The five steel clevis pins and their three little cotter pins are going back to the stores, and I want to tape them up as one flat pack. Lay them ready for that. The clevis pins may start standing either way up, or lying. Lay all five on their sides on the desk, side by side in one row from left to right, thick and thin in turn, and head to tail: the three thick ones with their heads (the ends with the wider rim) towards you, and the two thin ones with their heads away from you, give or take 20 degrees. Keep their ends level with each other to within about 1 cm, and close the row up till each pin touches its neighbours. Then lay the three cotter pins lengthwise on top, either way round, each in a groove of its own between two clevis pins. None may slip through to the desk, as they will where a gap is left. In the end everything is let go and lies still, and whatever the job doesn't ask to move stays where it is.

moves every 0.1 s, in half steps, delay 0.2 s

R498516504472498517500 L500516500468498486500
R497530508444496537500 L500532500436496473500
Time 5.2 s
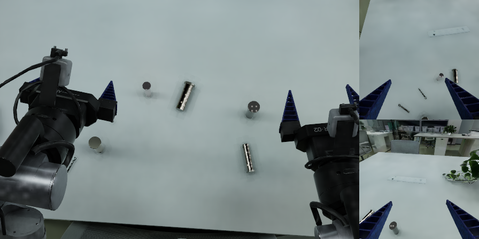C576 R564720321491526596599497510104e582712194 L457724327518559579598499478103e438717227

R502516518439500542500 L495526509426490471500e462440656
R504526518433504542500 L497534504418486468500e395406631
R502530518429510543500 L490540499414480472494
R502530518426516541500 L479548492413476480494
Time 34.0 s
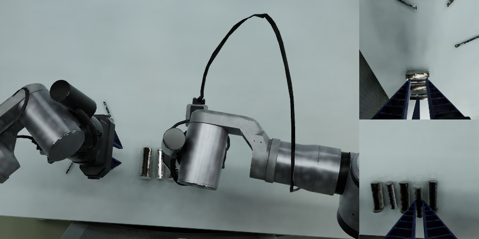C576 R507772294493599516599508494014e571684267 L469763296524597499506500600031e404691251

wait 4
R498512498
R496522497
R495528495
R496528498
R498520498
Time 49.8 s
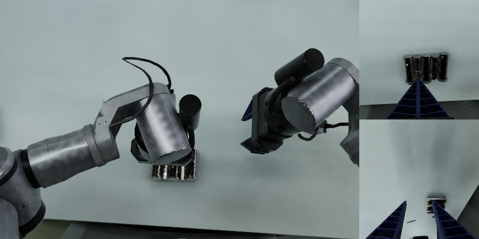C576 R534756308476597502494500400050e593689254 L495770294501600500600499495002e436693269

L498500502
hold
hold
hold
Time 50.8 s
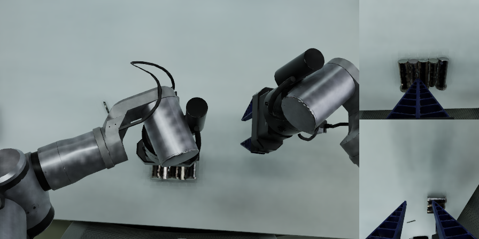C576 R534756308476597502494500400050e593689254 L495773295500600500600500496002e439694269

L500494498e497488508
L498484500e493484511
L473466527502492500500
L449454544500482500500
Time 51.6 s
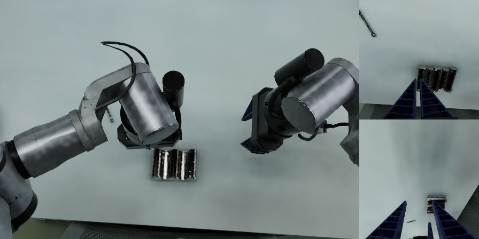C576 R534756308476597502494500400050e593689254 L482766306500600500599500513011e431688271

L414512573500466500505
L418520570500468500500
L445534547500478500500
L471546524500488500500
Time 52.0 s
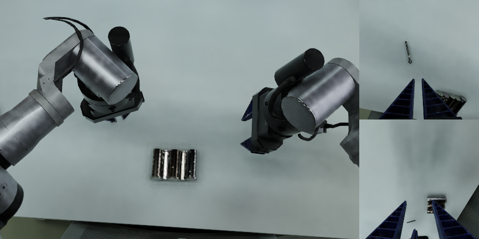C576 R534756308476597502494500400050e593689254 L464768321500600500593500536017e428685272

L491530507
L492508501
hold
hold
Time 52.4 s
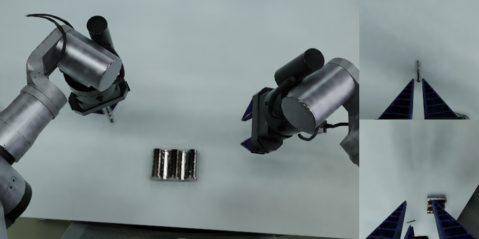C576 R534756308476597502494500400050e593689254 L460774324500600500591500541017e431686273

hold
L500516504
L501532506
L500528500
L496516500
L498510500
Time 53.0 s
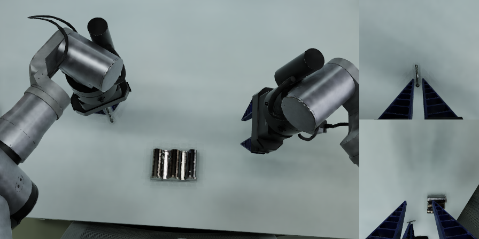C576 R534756308476597502494500400050e593689254 L460778325500600500591500541017e433687273

L500506498
L500504500500498500483
L500504500500498500483
L501472494500502500495
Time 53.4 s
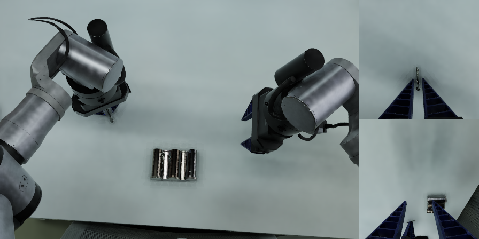C576 R534756308476597502494500400050e593689254 L461779325500600500591500541006e433687273

L505438489
L537432473502512496500
L567442454501522494500
L587468435499530494498
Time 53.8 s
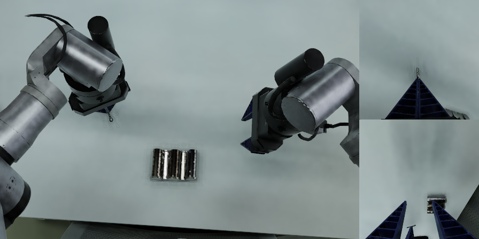C576 R534756308476597502494500400050e593689254 L463770323500600500592499538003e429686272

L590490431499532494498
L596502424499532494498
L594502426501532494498e527530489
L592506426501530492498e531530488
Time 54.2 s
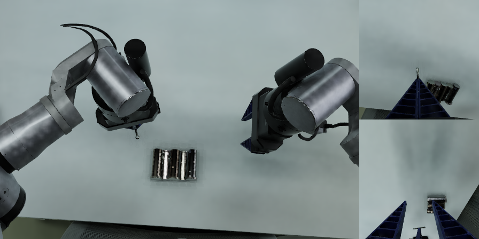C576 R534756308476597502494500400050e593689254 L482765309505600500598495518003e429688271

L588510429501528492498
L562526450502522496498
L540538467500514498498
L512526484
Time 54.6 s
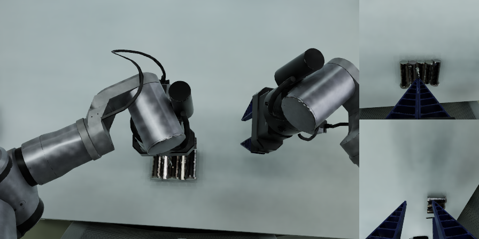C576 R534756308476597502494500400050e593689254 L500768296510600500599490497003e435692269

L503508494
hold
hold
L498508500500498498498
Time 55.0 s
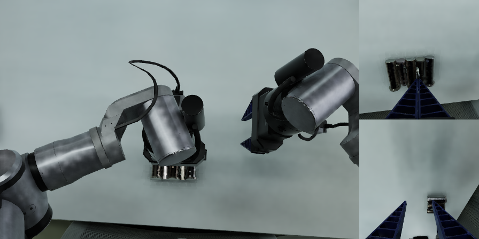C576 R534756308476597502494500400050e593689254 L501771294510600499599490495003e437694268

L498514498500496498498
L496514498
L498510500
L500508500500500500514
L500504498500500500506
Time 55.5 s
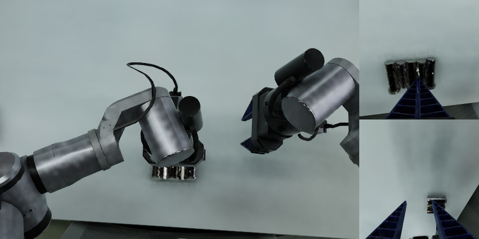C576 R534756308476597502494500400050e593689254 L501773294510599500599490497003e437695268

L498494498
L498484498
L494446501500500500537
L492410503500500500538
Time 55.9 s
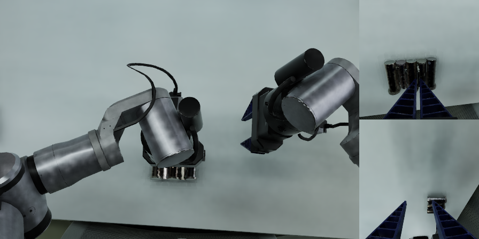C576 R534756308476597502494500400050e593689254 L501772294510599500599490497008e436694268

L495408507502500500540
L496422502502500500540
L498458500502502498528
L500488504502502498511
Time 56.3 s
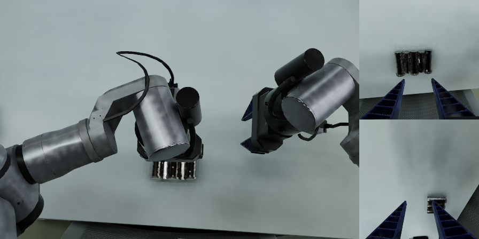C576 R534756308476597502494500400050e593689254 L499755294510600499600490497069e434690271

hold
hold
hold
hold
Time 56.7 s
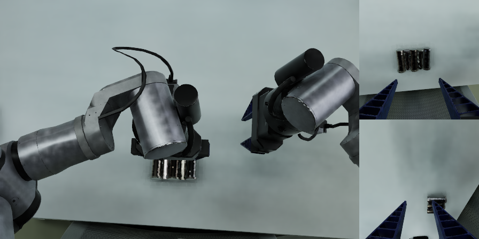C576 R534756308476597502494500400050e593689254 L499754294510599500599490496080e433689271

hold
hold
hold
hold
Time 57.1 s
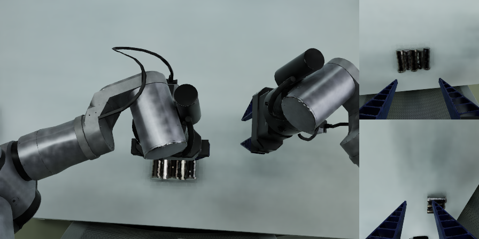C576 R534756308476597502494500400050e593689254 L499754294510599500599490496080e433689271

hold
hold
hold
hold
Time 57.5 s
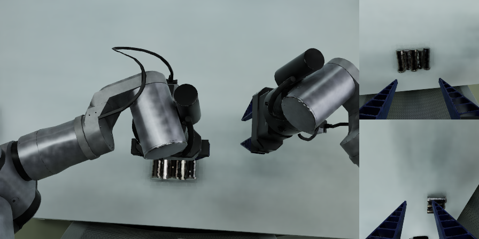C576 R534756308476597502494500400050e593689254 L499754294511599500599489496080e433689271

hold
hold
hold
hold
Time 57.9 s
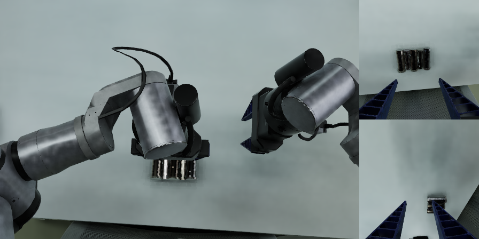C576 R534756308476597502494500400050e593689254 L499754294510599500599490496080e433689271

done
